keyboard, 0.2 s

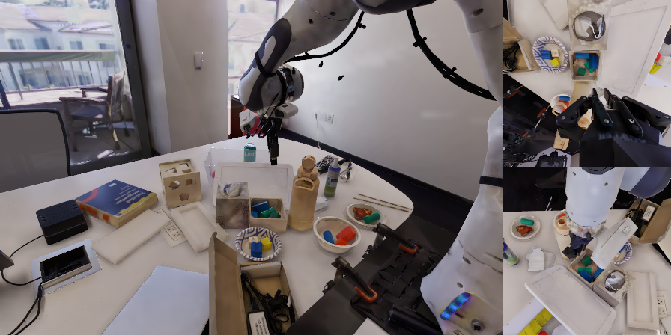R 92 401 822, 12 99 1, -4 -1 100, 23. Camera 641, 2 46 89, 100 -4 0

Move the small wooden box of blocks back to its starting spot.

> f1 x1
